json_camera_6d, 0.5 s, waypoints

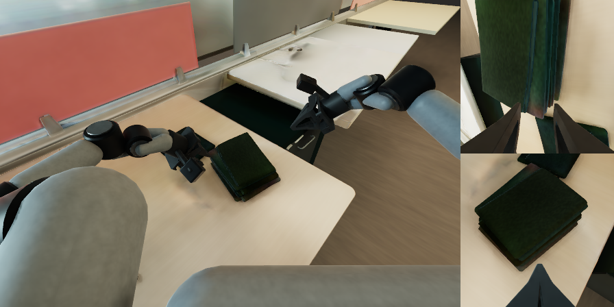R 179 -74 570, -67 40 62, 23 -69 69, 0. L -75 14 587, 57 33 75, -67 72 19, 29. Base. Camera 546, -2 -71 -70
{"right": {"position": [0.179, -0.074, 0.570], "rotation": [-0.705, -0.602, -0.375, 0.227, -0.692, 0.685], "gripper": 0.000}, "left": {"position": [-0.075, 0.014, 0.587], "rotation": [0.480, 0.608, -0.633, -0.667, 0.721, 0.187], "gripper": 0.029}, "base": [0.000, 0.000, 0.000]}

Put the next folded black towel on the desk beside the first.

{"right": {"position": [0.179, -0.074, 0.570], "rotation": [-0.704, -0.603, -0.375, 0.227, -0.692, 0.686], "gripper": 0.000}, "left": {"position": [-0.061, 0.021, 0.579], "rotation": [0.455, 0.618, -0.642, -0.676, 0.709, 0.203], "gripper": 0.030}, "base": [0.000, 0.000, 0.000]}
